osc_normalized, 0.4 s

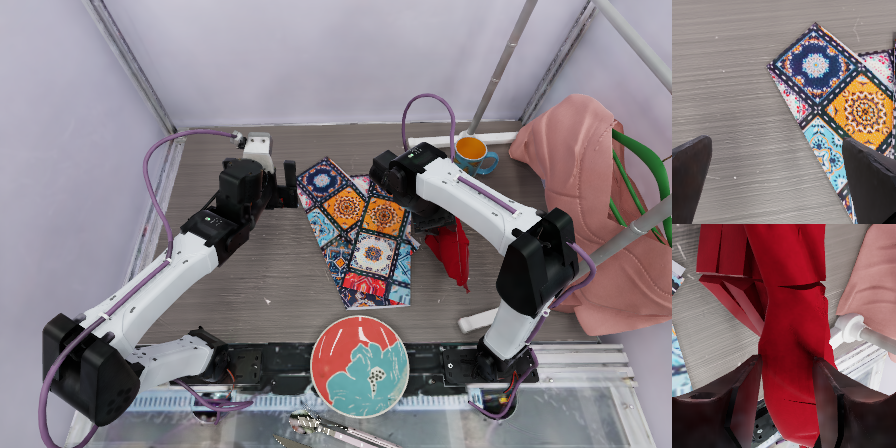R 270 -210 162, 25 -55 -80, -8 -83 55, 37. L 356 170 222, 90 -13 -42, -12 -99 4, 92. Camera -111 14 857, 49 2 -87, 0 -100 -3

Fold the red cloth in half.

[-0.007, -0.178, -0.128, -0.051, 0.013, -0.002, 0.67, 0.000, 0.000, 0.000, 0.000, 0.000, 0.000, -1.00]
